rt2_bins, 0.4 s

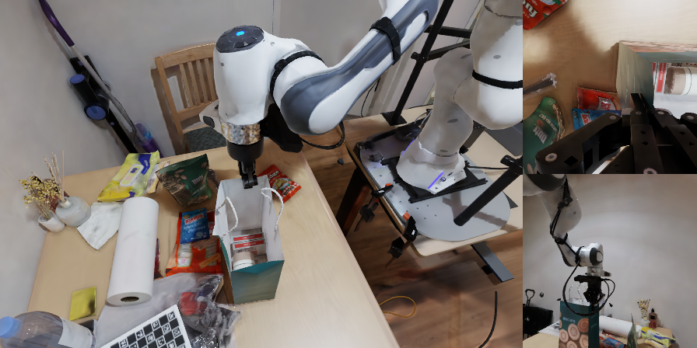R 597 35 266, 1 0 -100, 7 100 0, 3. Camera 674 429 788, -17 -61 -77, -96 27 0

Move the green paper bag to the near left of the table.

0 128 128 129 128 128 128 255
